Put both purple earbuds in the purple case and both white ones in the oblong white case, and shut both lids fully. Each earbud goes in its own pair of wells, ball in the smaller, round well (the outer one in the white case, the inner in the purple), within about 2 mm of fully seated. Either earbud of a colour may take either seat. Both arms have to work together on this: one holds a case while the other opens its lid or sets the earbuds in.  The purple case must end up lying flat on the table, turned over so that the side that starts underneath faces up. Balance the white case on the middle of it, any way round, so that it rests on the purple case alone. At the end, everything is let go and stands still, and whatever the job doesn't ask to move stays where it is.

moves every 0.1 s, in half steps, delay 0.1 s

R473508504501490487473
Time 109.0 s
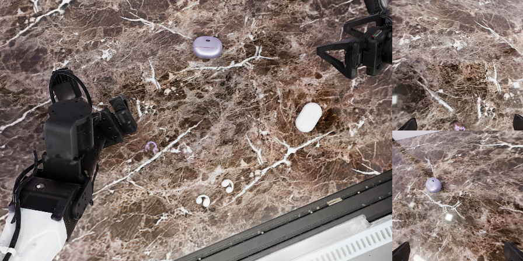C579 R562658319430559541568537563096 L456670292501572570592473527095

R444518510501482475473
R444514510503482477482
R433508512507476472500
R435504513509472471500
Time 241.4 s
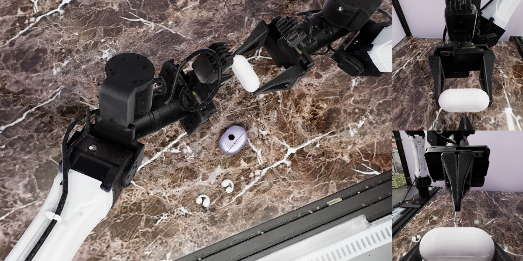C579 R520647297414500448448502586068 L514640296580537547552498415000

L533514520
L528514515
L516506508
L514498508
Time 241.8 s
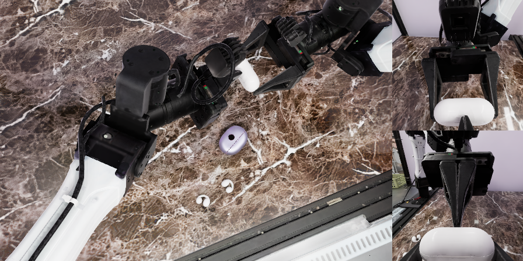C579 R520647298414500449449502586068 L518642298580539545550497414000

L514500508
L515504506
R500498496 L513508505
R498496495 L512510503
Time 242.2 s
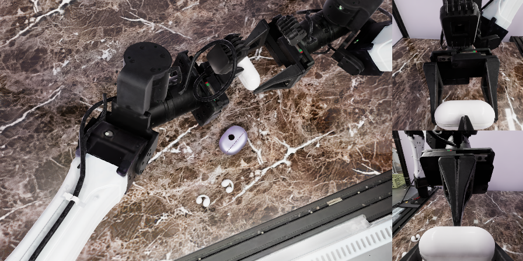C579 R520647298414500449449502586068 L519641299580538546550498414000

R500496496 L512512503
R500496496 L511516500
R500496496 L509518499
R500496496 L507520498494500504500
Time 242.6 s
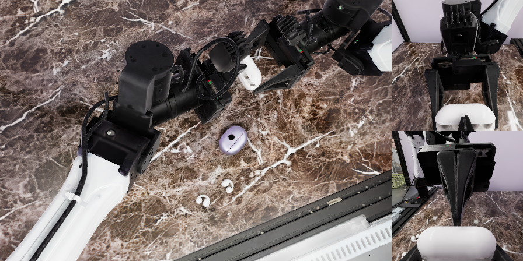C579 R520647298414500449449502586068 L520639300581535547550500413000

R499496497 L503522497492500503500
R500496500 L501524496491500505500
R501494503 L497526497490498504500
R500494504 L496526499490498504500
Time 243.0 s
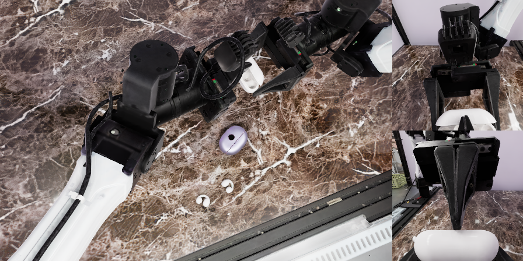C579 R520647297414500448448503586068 L522638300581534547549501413000

R500496504 L496524499490498504500
R500496504 L496524499489498506500
R500496504 L498522499489498506500
R500496504 L498522499489498506500
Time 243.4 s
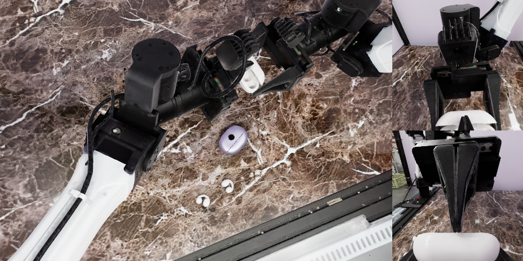C579 R520647297414500448448503586068 L523638300581535547550501413000

R501496503 L500514500491500505500
L503496503
R504502501 L507484505
R504504501 L507484505
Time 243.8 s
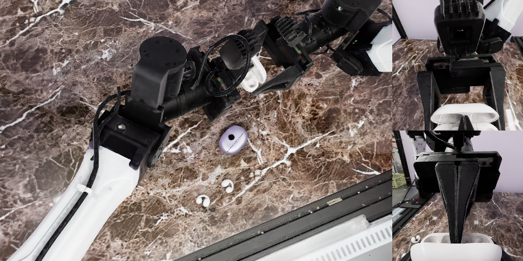C579 R519646297414500448448501586068 L523642301580539546550498413000

R504504501 L507478503
R503504499 L509474504
R501504498 L510468502
R501504496 L508460501
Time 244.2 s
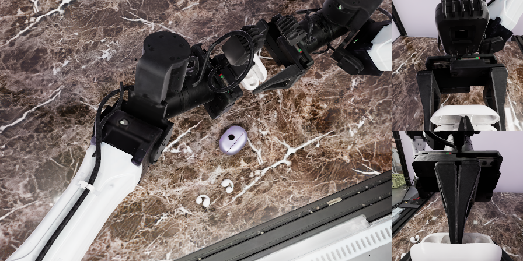C579 R520646298414500449449501586068 L524642302579541545551497414000

R501504496 L503456497506502496500
R500504496 L498450495507502494500
R501504496 L498450495509502495500
R501504496 L498452493509502495500
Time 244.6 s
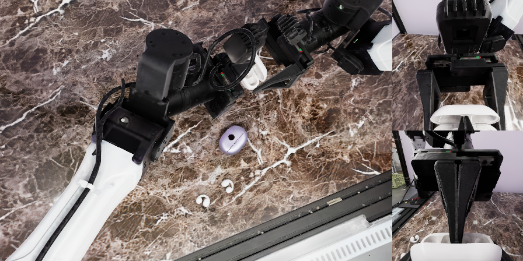C579 R520646298414500449449501586068 L524642302579542545551497414000

R501504496 L498452493509502495500
R501504496 L500452496509502493500
R501504496 L500452496509502493500
R501502496 L500450496509502493500
R501502498 L500452496509502493500
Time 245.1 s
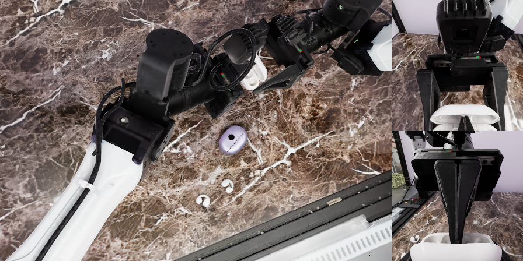C579 R520646298414500449449501586068 L524642302579543545551496414000

L500452496509502493500
L500454496509502493500
R500506500 L501460498509502495500
R500508500 L502470501509502495500
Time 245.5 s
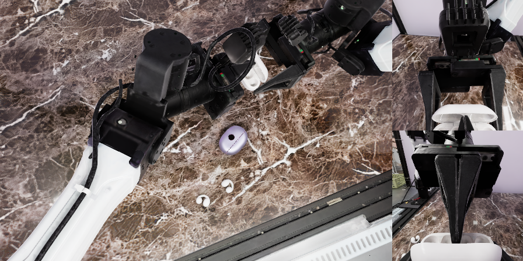C579 R520646298414500449449501586068 L524638301579541546551497414000

R499504504
R500502506 L498534499492502503500
R500502506 L498548499487500506500
R500502506 L500500500500500500500
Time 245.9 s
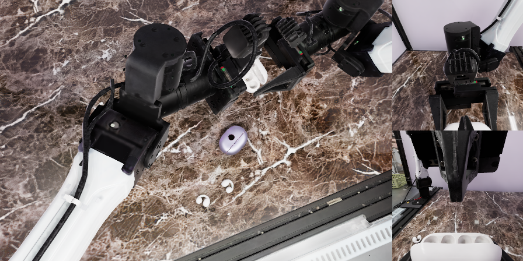C579 R520646297414500448448502586068 L524630301581534547550501413000

R498502506 L500500500
R498502506
R498502506
R499502504
R499502504
R499500504
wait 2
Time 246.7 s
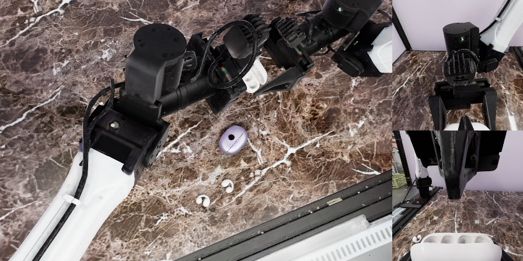C579 R520647297414500448448502586068 L524630301581534547550501413000

hold
hold
hold
L500500500
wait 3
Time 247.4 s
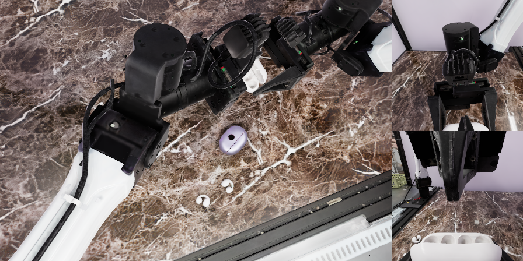C579 R520646297414500448448502586068 L524630301581534547550501413000

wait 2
L474498485
L449496471
L441494464
L438492461488498502540
L446496457476496506540
L460528448460496510532
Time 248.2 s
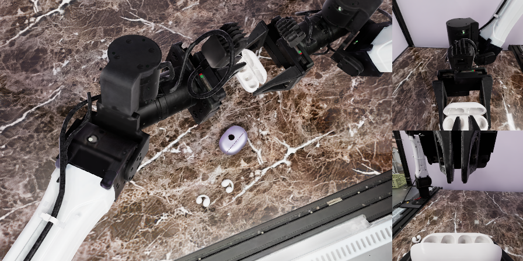C579 R520646297414500448448502586068 L517629297581535548551499414024

L467554442447494515500
L474566440441490518500
L477568439439488519500
L480558441443484520500
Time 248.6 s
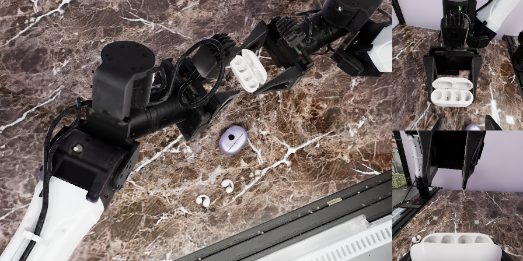C579 R520646297414500448448502586068 L513635290577548541554485417041

L482548443445482524500
L484546442447482524500
L484550442447482526500
L480558441447480531500
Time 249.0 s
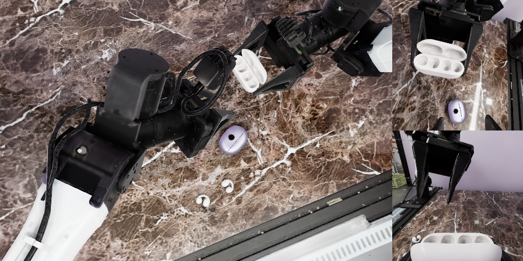C579 R520646297414500448448502586068 L512641283570564532560471426041

L480566441446480534500
L480574441445480536500
L479580440445480541500
L475582438446480543500
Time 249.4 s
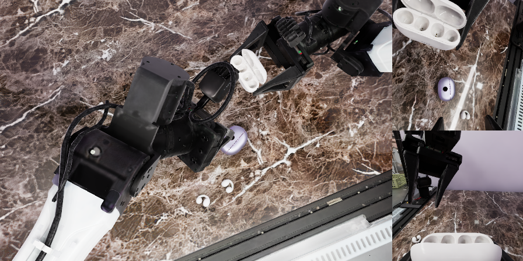C579 R520646297414500448448502586068 L511647275560577521569464437041

L473578438448480544500
L473574438450480545500
L470572434451480547500
L470572434454480551500
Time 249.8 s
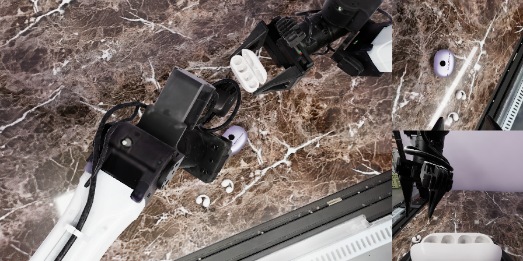C579 R520646297414500448448502586068 L510656268545589507579464450041

L469570432455482553500
L467568431457482554500
L464566432458482557500
L462562433463484556500
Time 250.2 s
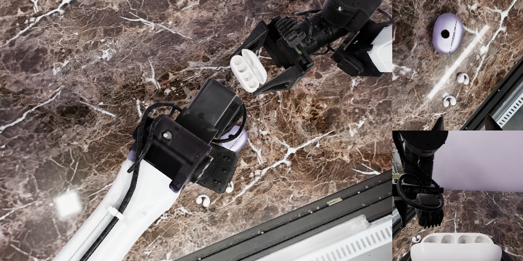C579 R520646297414500448448502586068 L510665260527596493588472462041

L462554438468486554500
L463544447473488547500
L466536456478490541500
L466530465482492536500
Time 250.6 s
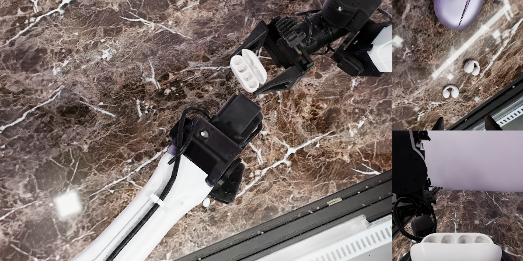C579 R520646297414500448448502586068 L508673253510598482594485469041

L469528470484494530500
L471524471485496528500
L472522474488498525500
L474520473488498525500
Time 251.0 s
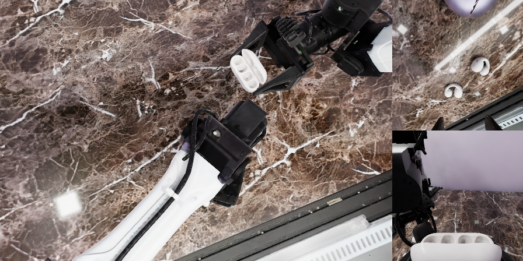C579 R520646297414500448448502586068 L507677251502597478596492473041

L474520473488500525500
L472520472486500525500
L471518476487500523500
L472510478488500519500
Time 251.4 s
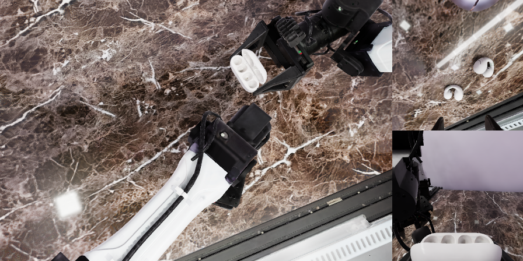C579 R520646297414500448448502586068 L507679250499597477596494473041

L473506481491500518500
L473504481491500518500
L473504481491500518500
L473504481491500518500
L477504482490502515500
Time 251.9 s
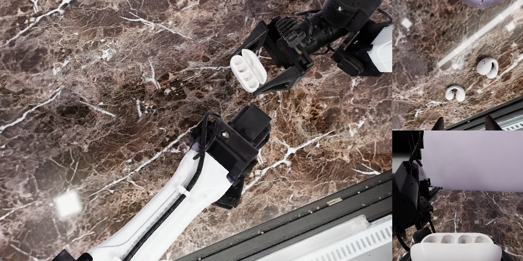C579 R520646297414500448448502586068 L506680249496597476596497474041

L482502484491502512500
L488498491495500507500
L494496493
L499496497
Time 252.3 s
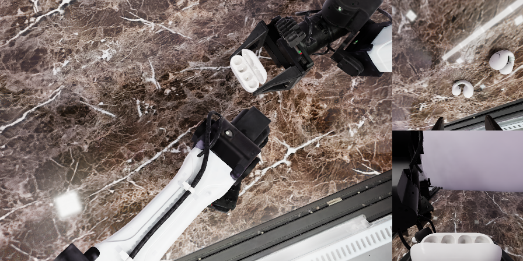C579 R520646297414500448448502586068 L504680247491596472596501473041

hold
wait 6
L501514503
L502528505501498498500
L502538505
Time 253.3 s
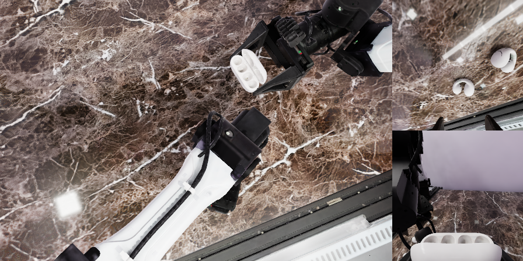C579 R520646297414500448448502586068 L504681247491596472596501473041

L499544502500496500500
L498540499
L496540499
L496538499
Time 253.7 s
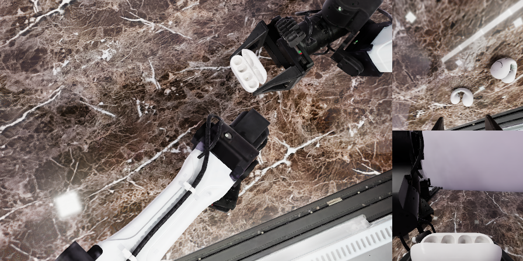C579 R520646297414500448448502586068 L505683248492596474597501474041

L494542498
L495542496495498502500
L493540495495498502500
L493534495495498502495
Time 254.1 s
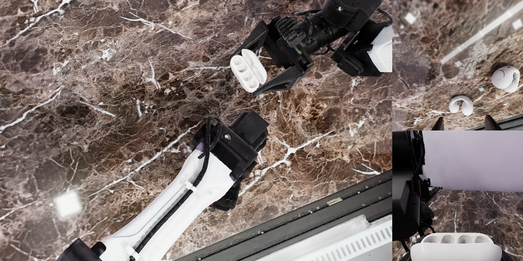C579 R520646297414500448448502586068 L505686248493596474597500475041

L493530495495500502495
L496528494495500502494
L494530493494500504495
L494528493494500504495
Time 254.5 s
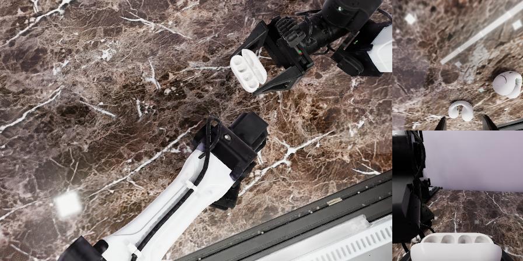C579 R520646297414500448448502586068 L505687248493597475597500475036

L492526493494500504500
L492524493494498504500
L491522494
L491522494
L494520493495500502495
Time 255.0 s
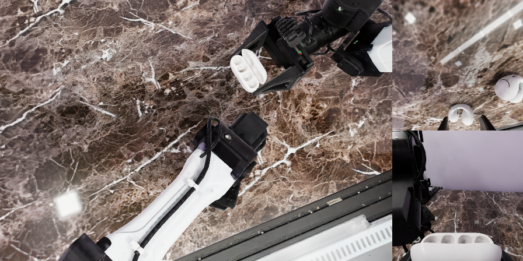C579 R520646297414500448448502586068 L505688248493596474597501475032

L496514494497500501495
L499506497498500499494
L500500500501500498494
L500498500499500497494
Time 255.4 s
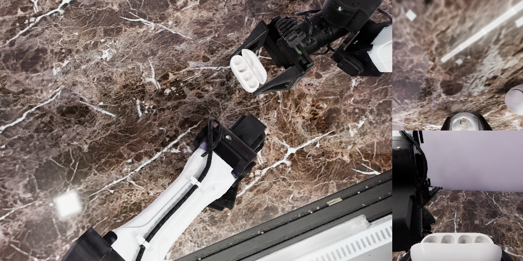C579 R520646297414500448448502586068 L504691247491596472597502475027

L500498500501500498494
L500498500500500500507
hold
hold
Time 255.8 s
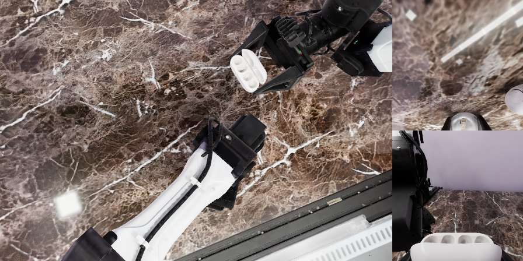C579 R520646297414500448448502586068 L504691247491596472597502475026

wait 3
L499464502501500496500
L500430504
L501414513510500480500
L504400527520500465500
L506400539531502454500
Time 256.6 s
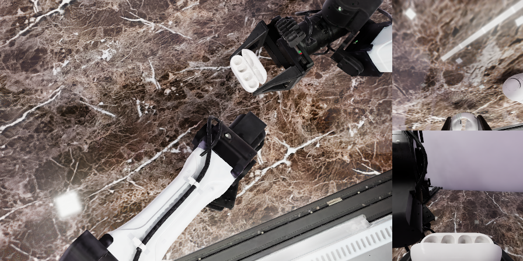C579 R520646297414500448448502586068 L504687248493596473597500475026

L508412546535506449500
L514430553537510450500
L518442557539512451500
L522444565543512450500
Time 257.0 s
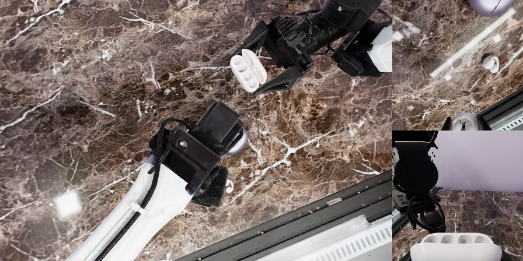C579 R520646297414500448448502586068 L502675253516598488595482475026

L523438567548514450500
L526430570552514450500
L527426573554516450500
L529424574558516452500
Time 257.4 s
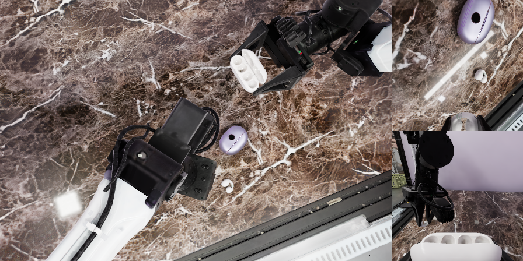C579 R520646297414500448448502586068 L502670259532595502590470469026

L528424576560516453500
L528422576563518456500
L527416578564518457500
L527410578568518458500
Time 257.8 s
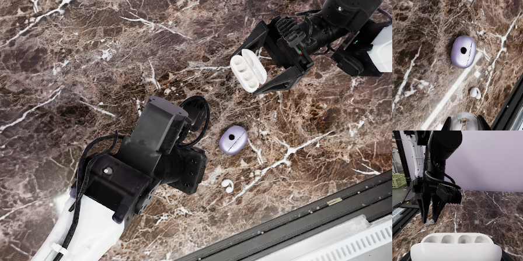C579 R520646297414500448448502586068 L503665268550584520582462457026

L526408577569518461500
L526404575571518461500
L526400577574518465500
L524396576576516466500
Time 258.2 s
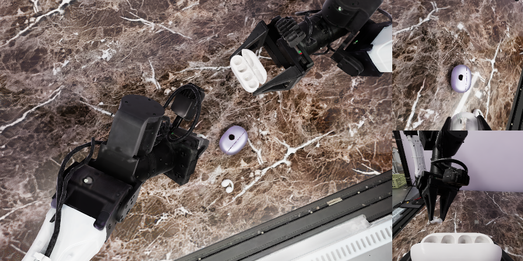C579 R520646297414500448448502586068 L503660275561572534575461446026

L521392573579516469500
L520388570581516470500
L518384569582516472500
L518384568585514476500
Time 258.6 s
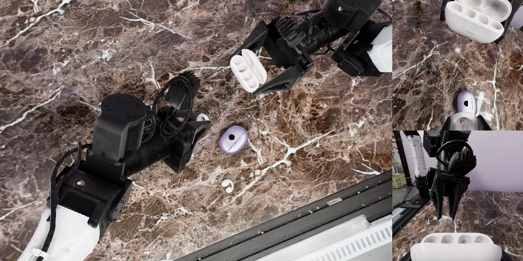C579 R520646297414500448448502586068 L504655283570554547568468434026

L518388568584514477500
L522410558569512482500
L524428548555510487500
L524440537542506491500
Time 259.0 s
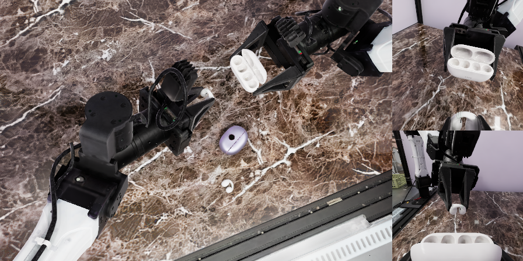C579 R520646297414500448448502586068 L506646291576534556563482425026

L522438530538506491500
L523438529535504492500
L524438527533504494500
L526438527533504494500
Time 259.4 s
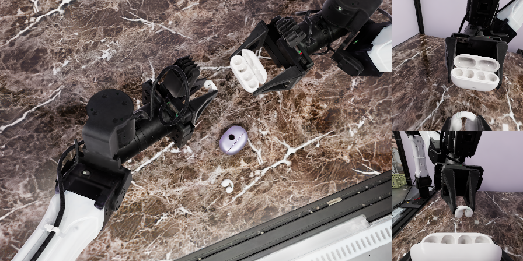C579 R520646297414500448448502586068 L507646294577528557562487423026

L523436529531504493500
L523436524528504494500
L521438519526504493500
L518440514526504495500
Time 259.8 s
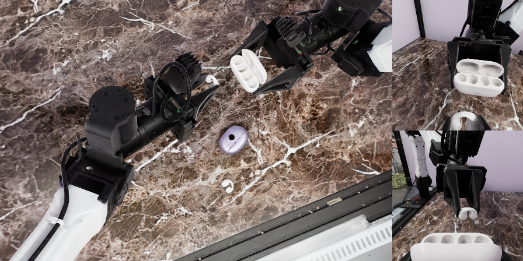C579 R520646297414500448448502586068 L508645296577526558562489422026

L518442514524504494500
L518444514524504494500
L516444513524504494500
L515450510521502495500
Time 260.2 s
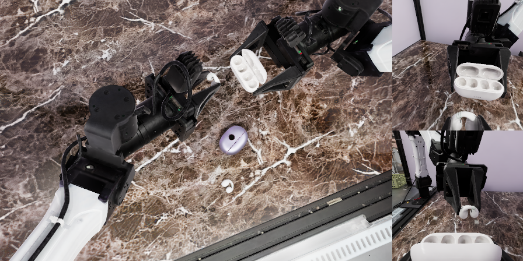C579 R520646297414500448448502586068 L509643297578524559562491422026

L510466506514502497500
L505484504507500498500
L499496502
hold
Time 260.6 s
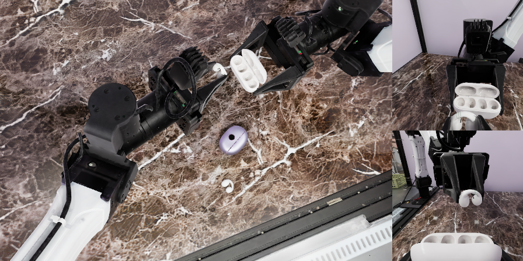C579 R520646297414500448448502586068 L510637298579517559561497420026

L498506499
L498508499
L498508499
L498508499
L498508499
L498508499
L498508499
L498508499
L514506508
L528506515499500504500
L528504515
L531498521
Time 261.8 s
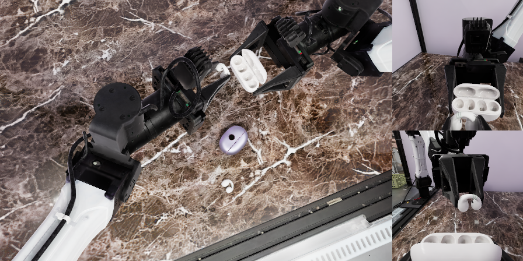C579 R520646297414500448448502586068 L513639298579518559560497420026

L526492521
L525492523
L521494519
L514498514503498503500
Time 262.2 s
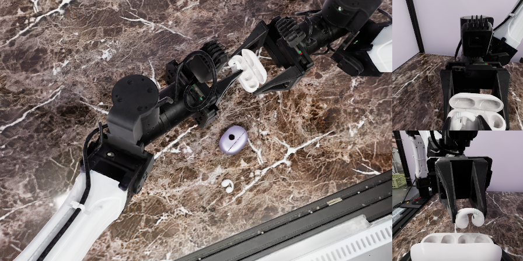C579 R520646297414500448448502586068 L517639300579519558560497420026

L509498514
L510500513
L510500513
L507504509
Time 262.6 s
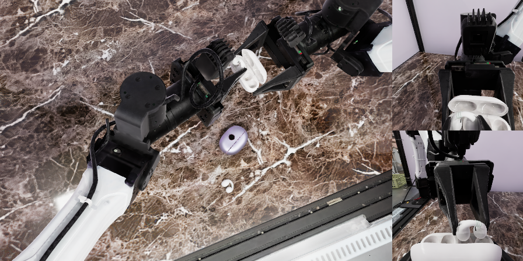C579 R520646297414500448448502586068 L519641302579520559560498420026

L505504509
L503502508
L504502506
L502504505
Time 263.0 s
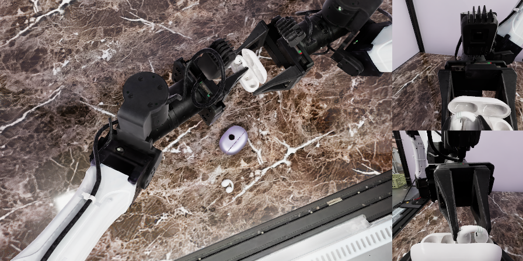C579 R520646297414500448448502586068 L519641302579519559560498420026

L503504503
L503504503
L503504503
L501504503
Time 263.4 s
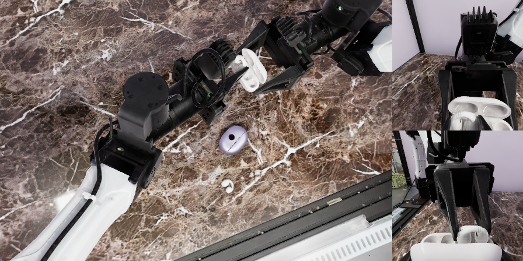C579 R520646297414500448448502586068 L519641302578518559560499420026

L501504503
L501504503
L502504501
hold
